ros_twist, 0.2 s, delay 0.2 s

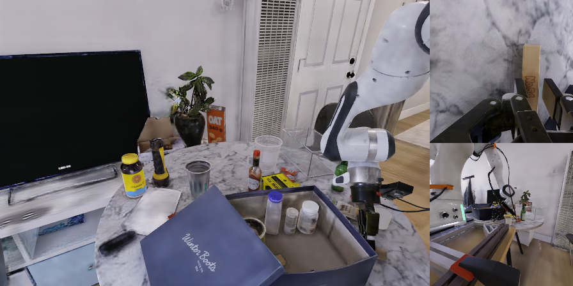R 302 -65 25, -42 56 -71, -28 66 69, 23. Camera 254 579 577, 65 -62 -43, -69 -72 0

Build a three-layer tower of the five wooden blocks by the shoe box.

twist: {linear: {x: 0.027, y: -0.038, z: 0.048}, angular: {x: 0.00, y: 0.00, z: 0.00}}
gripper: {position: 0.023}
